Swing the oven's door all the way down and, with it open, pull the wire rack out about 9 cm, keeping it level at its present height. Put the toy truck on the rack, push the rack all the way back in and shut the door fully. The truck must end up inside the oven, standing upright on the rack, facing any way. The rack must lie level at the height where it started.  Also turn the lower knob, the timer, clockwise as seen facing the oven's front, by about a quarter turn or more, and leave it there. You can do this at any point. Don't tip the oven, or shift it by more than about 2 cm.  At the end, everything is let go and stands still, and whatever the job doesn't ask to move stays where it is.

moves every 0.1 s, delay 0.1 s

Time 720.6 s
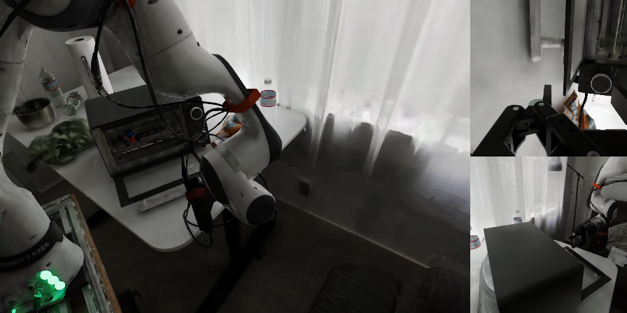C539 R470644413457541581481409536064e441512366

hold
R496501507
R492503514
R488504523
R486504530
R488501531
R489497529499503499500
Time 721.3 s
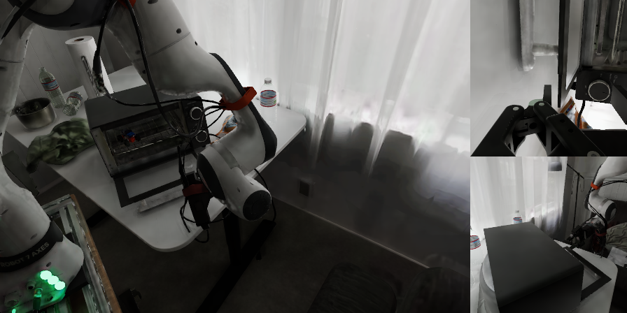C539 R466645418455540580482408535064e440511367

R494476521499504499500
R498456515499504499500
R496438520499505500500
R492427526499504500500
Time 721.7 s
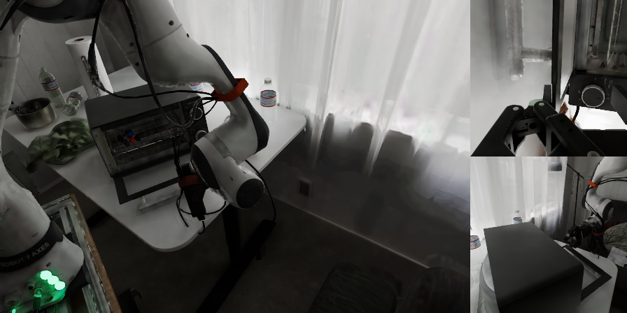C539 R464641423455540580481408535065e436508368

R485428534499503500500
R480432540
R474441546
R472449550
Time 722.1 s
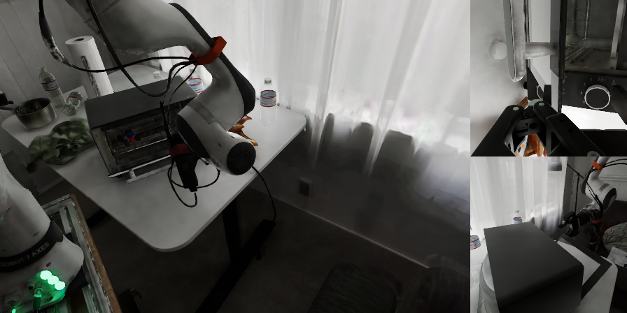C539 R460622433456539581481408534065e423497362

R471461553498503500500
R471470554498503500500
R476481546498504500500
R482489538498504501500
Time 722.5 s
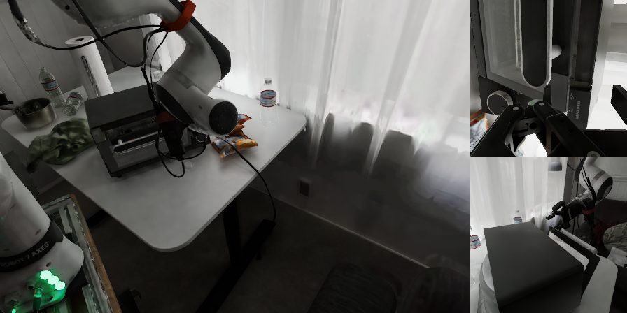C539 R451609450455541580480409535065e413491359

R485494533499504501500
R486496532499504501500
R489498529499504501500
R493500526499504501500
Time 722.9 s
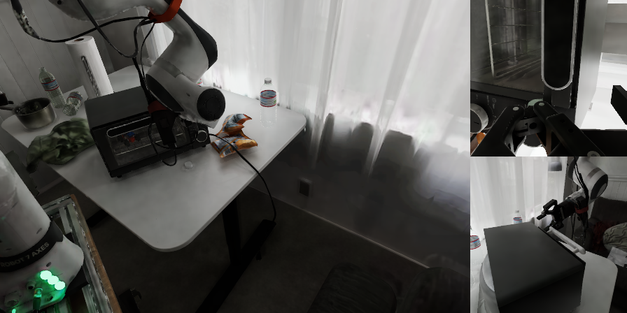C539 R445608458455540580480408535065e410490360

R499500518499504501500
R504500513498504501500
R507501509498504501500
R507501508498504501500
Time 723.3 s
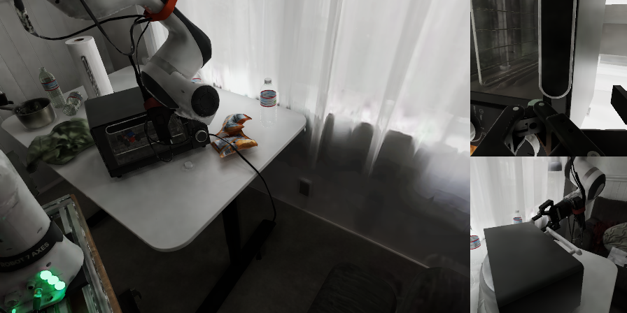C539 R443608460455540580480408535065e409490361

R507501508498504500500
R507501508499504500500
R505500507
R503500505
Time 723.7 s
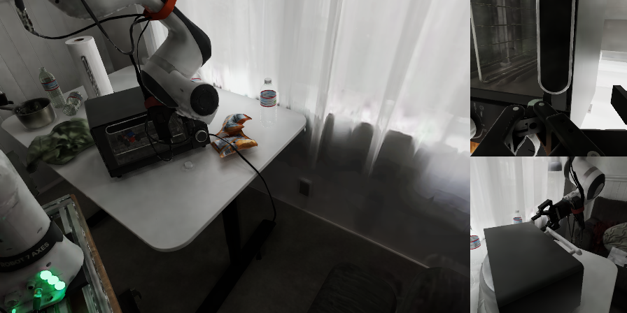C539 R444608462458541581481409536065e409490361

R502500503
R501500503
R500500502
R500500502
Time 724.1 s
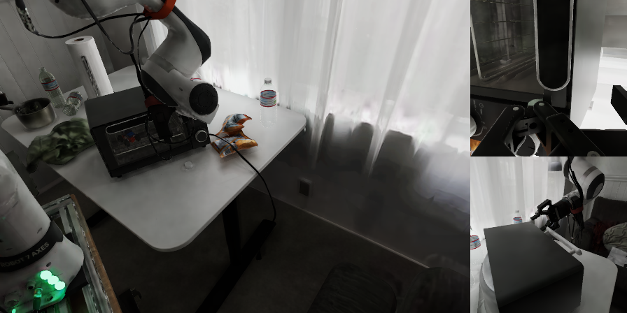C539 R445608462458541581482409537065e409490361

hold
R505501494500500502500
R511502486
R524506467500502506500
R534509449500503509500
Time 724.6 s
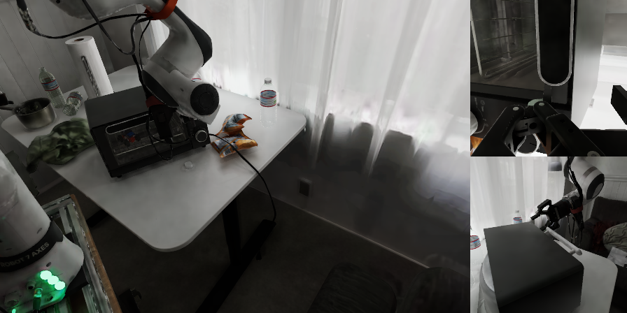C539 R447608461459541582483409537065e411491361

R538524446500506514500
R538538452501510517500
R529559471502514521500
R523573488503517524500
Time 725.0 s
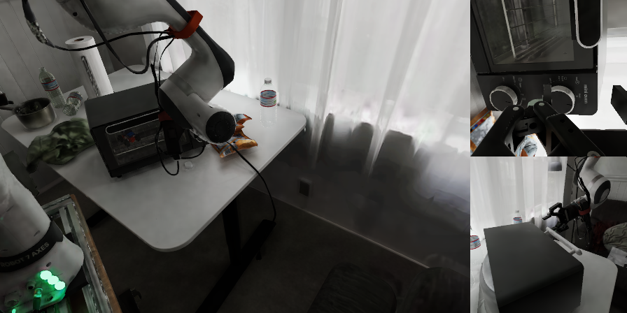C539 R459616447464534587501407537065e420496363

R517575502503517523500
R514571507503515520500
R509553514503510514500
R506536519503507509500
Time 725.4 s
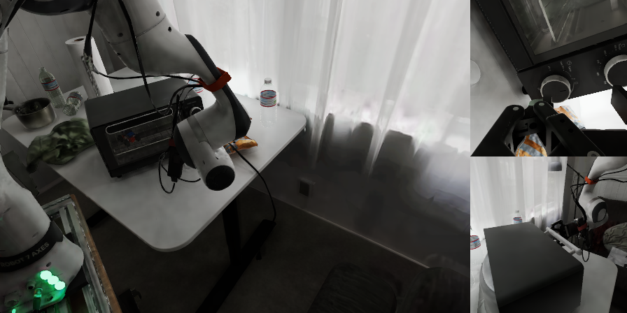C539 R463637449474526593529410533065e434508371

R502519523502503504500
R499509525
R497504520
R497505516
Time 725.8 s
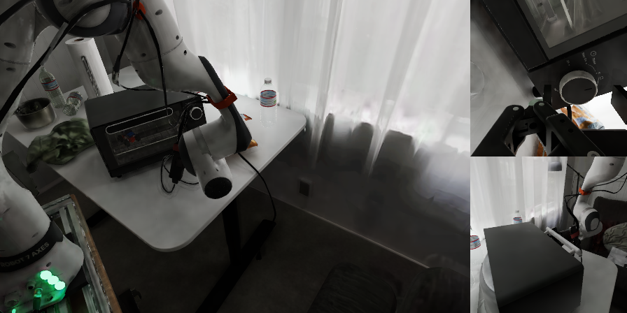C539 R462642458476521595533410529065e438515376

R498506507
R499506501
R500505496
R501504494
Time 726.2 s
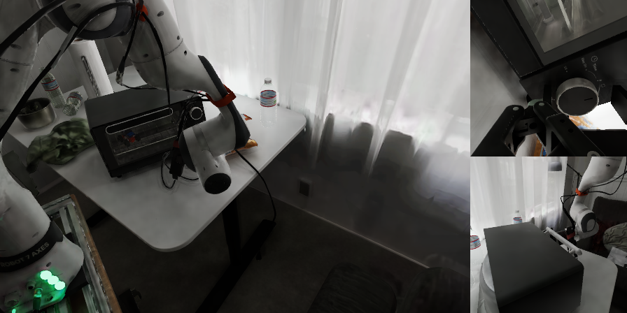C539 R462643461475521595533410529065e438517378

R501503494
R500501495
R499501496
R498500497
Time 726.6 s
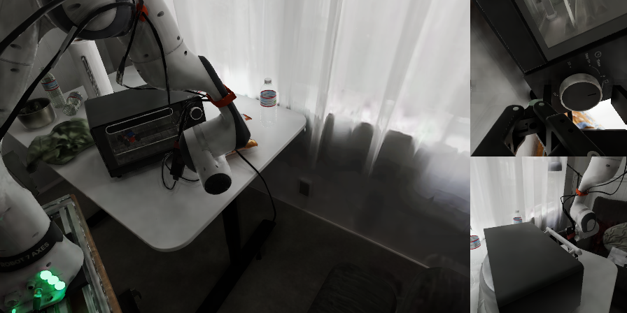C539 R463644460476523594533410530065e438517378

R497499498
R497499498
R497498498
R498498498
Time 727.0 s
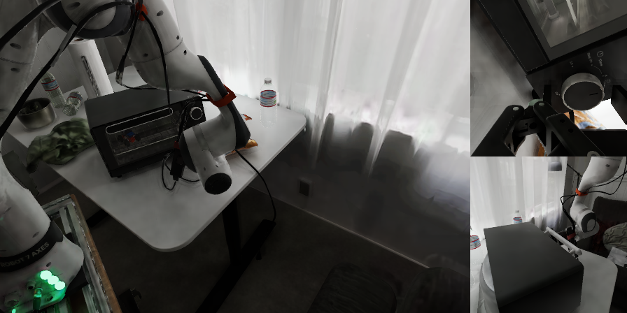C539 R462644460476523594533411531065e438516378

R499498498
R499497499
R499497499
R499497500
R499497500
R500497500
R500498500
hold
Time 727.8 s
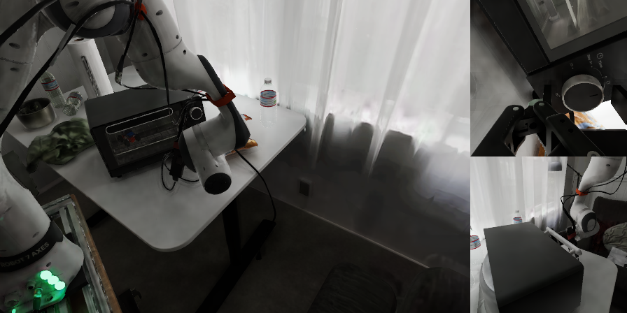C539 R462644460475523594532411531065e438516378

hold
hold
hold
R500500500501500500460
R500500500501500500460
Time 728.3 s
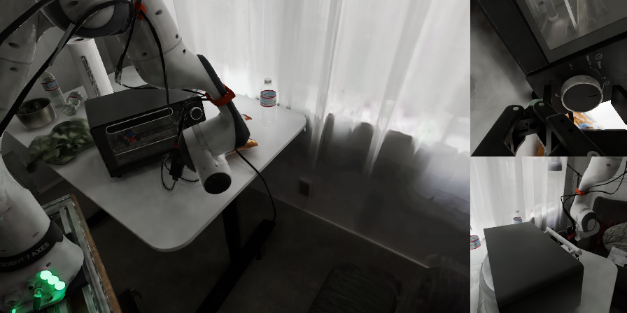C539 R462643459475523594532411531061e438516378

R500500500501500500460
R500500501501500500460
R500500502501501500460
R500500502501501500460
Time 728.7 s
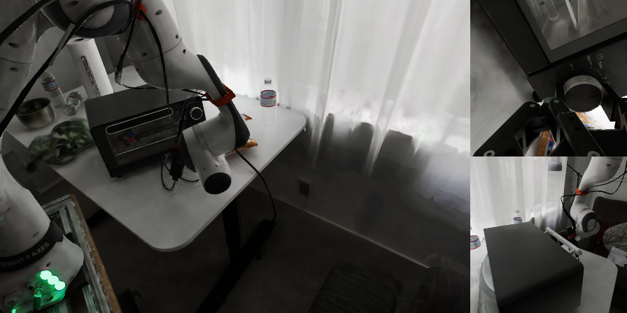C539 R462644459475523594532411531042e438516378

R500500502497502508460
R500500501493503516490
R500500501485505529490
R500501501479505538490
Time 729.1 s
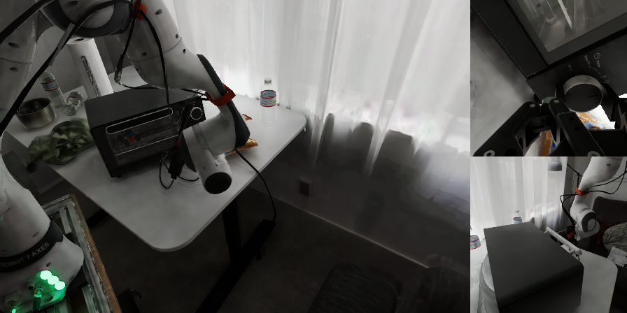C539 R462644459474525593545417534042e437516378

R500501500475506544490
R500501500474507546490
R500501499473507546490
R499501499473506547490
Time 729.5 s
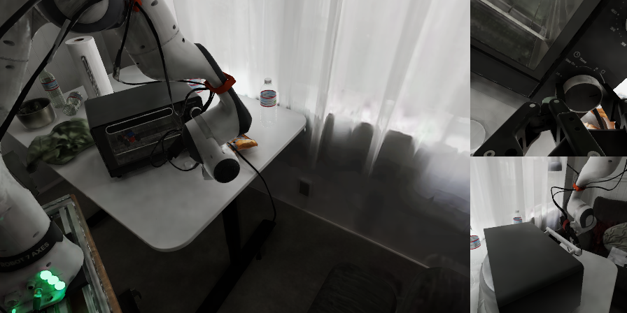C539 R461644459466532588578457546042e436514377

R499501499473506547490
R499501499473506547490
R499501499474506548490
R498501498474506549490
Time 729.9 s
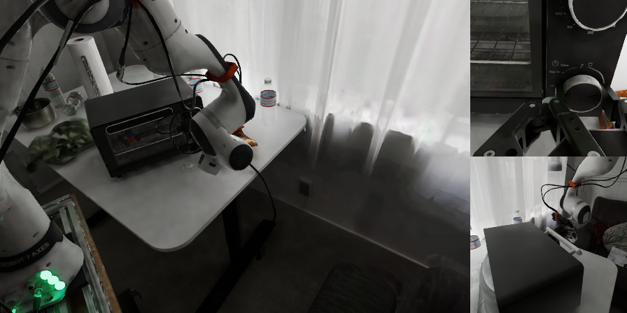C539 R461643459455538581589511544042e437515378

R498501498477506548490
R498500498478506547490
R498500498483505538490
R498500498488503529490
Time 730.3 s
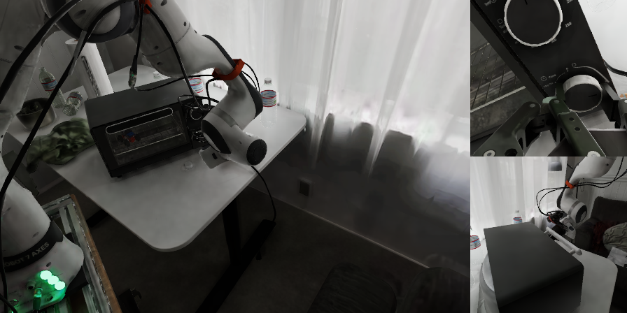C539 R461643459445534576576558529042e440519378

R498500498493502518490
R498500498497500511490
R498500498499499506490
R498500498500499504490
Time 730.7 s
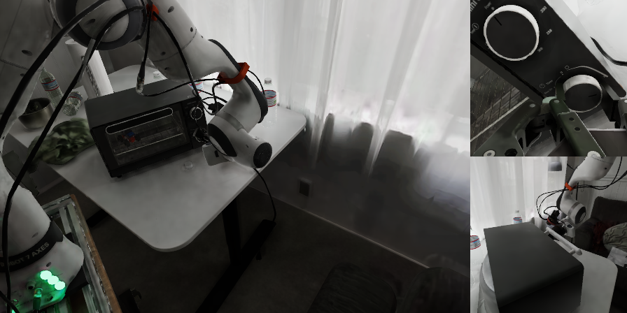C539 R461643459443531576569569524042e442521379

R498500498500499503490
R498500498500499503490
R498500498501499503490
R498500498501499503490
R498500498501499503523
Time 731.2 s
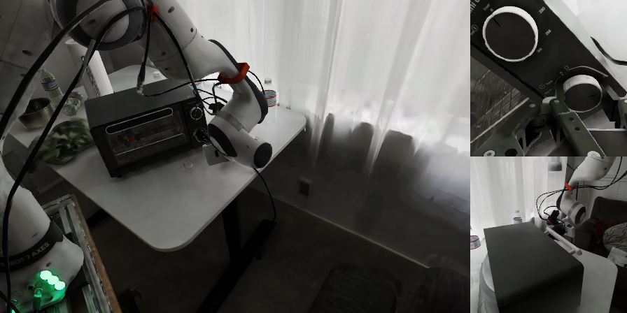C539 R461643459443531576568569523042e442521378

R498500498501499503523
R504497491501499503523
R511496484501499502516
R517484470500500501507
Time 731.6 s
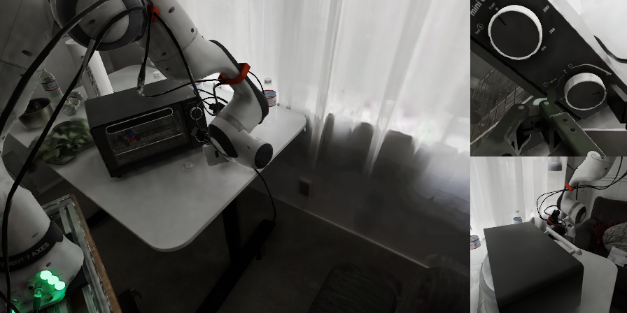C539 R461642457441530575567570524065e442521377

R522471458
R519462457501500500523
R515457459501501500523
R507464470500501500520
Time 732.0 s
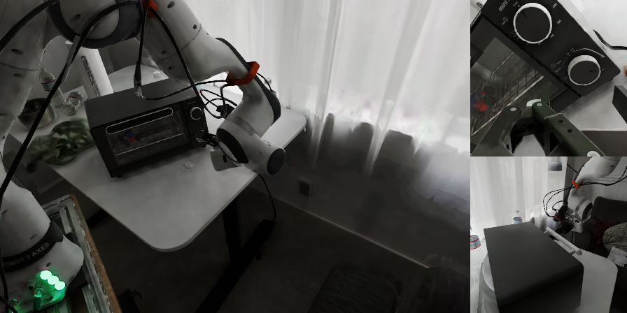C539 R467636445440529575566571525072e443518372

R501474481500501500510
R497485492
R495493499
R496497502
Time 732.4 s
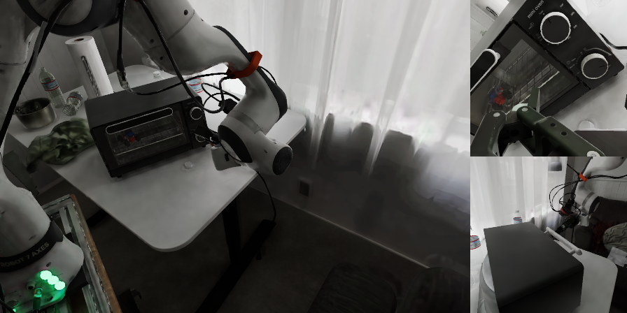C539 R469629438441529575566571524087e441513367

R497498503
R499498503
R499498504
R499498504
R499498503
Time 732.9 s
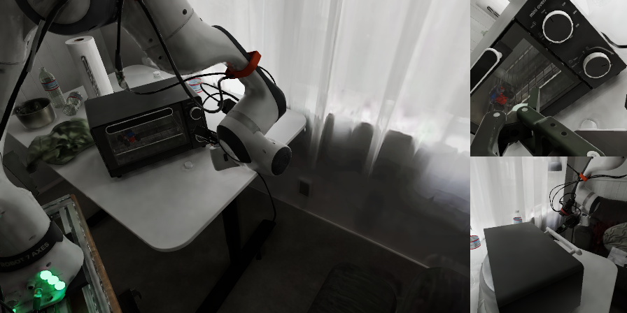C539 R468629438441529575566571524087e441512367

R499499503
R500499502
hold
hold
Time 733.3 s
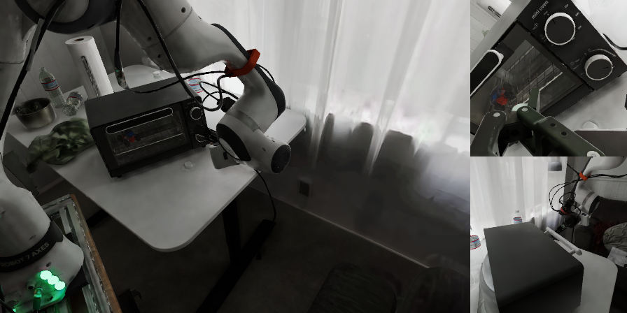C539 R468628438441529575566571525087e440512367

hold
hold
hold
hold
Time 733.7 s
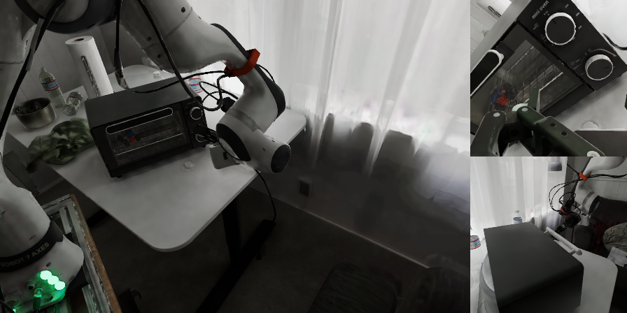C539 R468628438441529575566571525087e440512367

hold
hold
hold
hold
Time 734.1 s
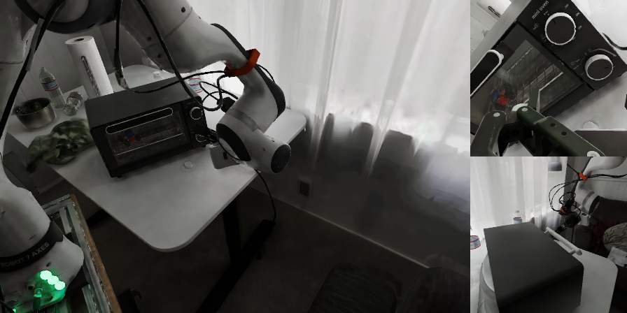C539 R468628438441529575566571525087e440512367

hold
hold
hold
hold
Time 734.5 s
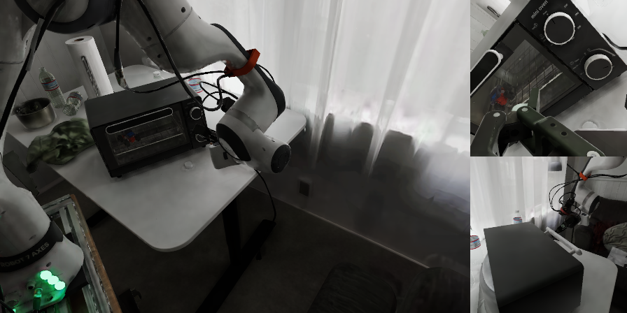C539 R468628438441529575566571524087e440512367

done
